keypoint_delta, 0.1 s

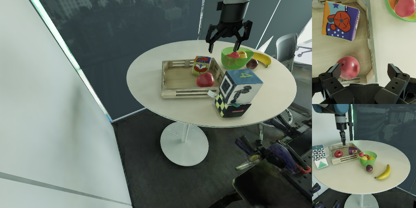R 262 218 499, 4 100 -1, 98 -4 -19, 85. Camera 379, -7 72 70, 100 9 0

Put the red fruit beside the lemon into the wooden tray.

R518503523502502507506499486
